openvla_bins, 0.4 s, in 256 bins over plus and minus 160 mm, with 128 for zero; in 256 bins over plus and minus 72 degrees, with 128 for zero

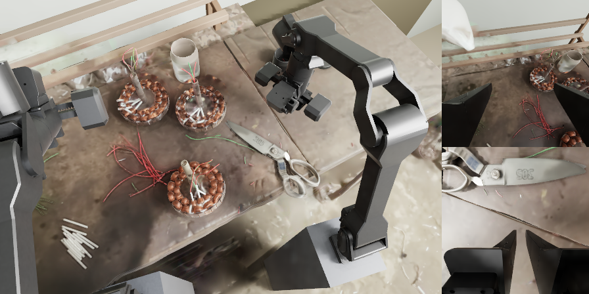R 168 -100 816, -4 50 87, -75 -59 30, 13. L -295 -72 561, -22 -41 89, 96 -25 13, 86. Camera 763, 0 -42 -91

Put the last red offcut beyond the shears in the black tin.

125 177 130 132 115 96 38 128 128 128 128 128 128 254
